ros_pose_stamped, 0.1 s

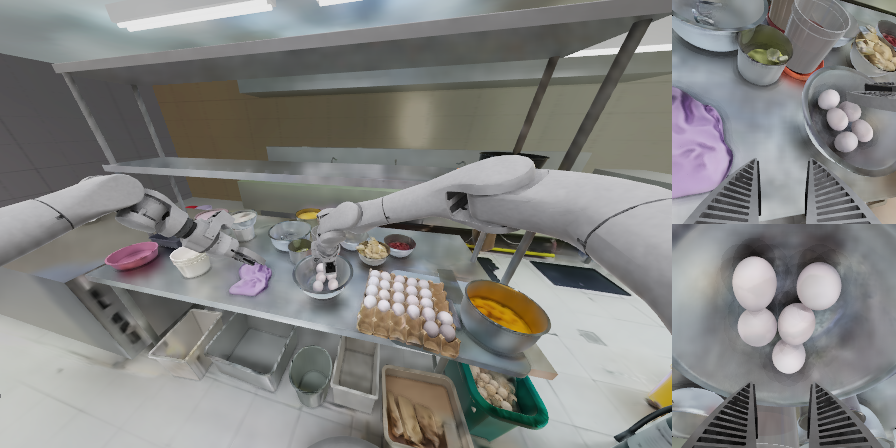R 686 78 134, 61 12 -78, -19 98 0, 52. L 589 313 199, 42 -44 -79, -33 -89 31, 45. Base. Camera 45 25 631, 89 0 -46, 0 -100 0
right_pose: {position: {x: 0.6860, y: 0.0778, z: 0.1343}, orientation: {x: -0.092, y: 0.939, z: 0.033, w: 0.330}}
right_gripper: {position: 0.0516}
left_pose: {position: {x: 0.5892, y: 0.3128, z: 0.1989}, orientation: {x: 0.939, y: -0.124, z: 0.252, w: 0.201}}
left_gripper: {position: 0.0446}
base: {forward: 0.0000, left: 0.0000, turn_left: 0.000}

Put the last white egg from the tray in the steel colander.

right_pose: {position: {x: 0.6591, y: 0.0368, z: 0.1485}, orientation: {x: -0.070, y: 0.948, z: 0.027, w: 0.308}}
right_gripper: {position: 0.0536}
left_pose: {position: {x: 0.5895, y: 0.3129, z: 0.1987}, orientation: {x: 0.939, y: -0.124, z: 0.252, w: 0.201}}
left_gripper: {position: 0.0450}
